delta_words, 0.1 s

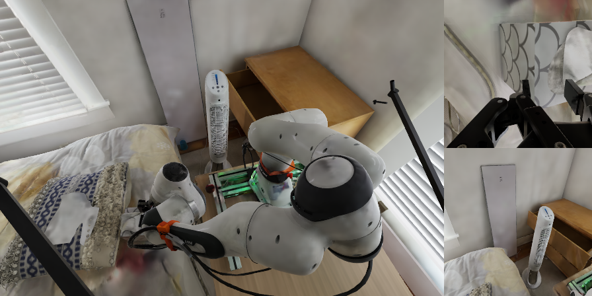R -267 801 254, -41 91 -5, -91 -41 -4, 44. Camera 958, 0 81 58, 100 0 0

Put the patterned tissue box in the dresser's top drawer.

R left 10 down 19 away 3 tipaway 2 ccw 1 open 1
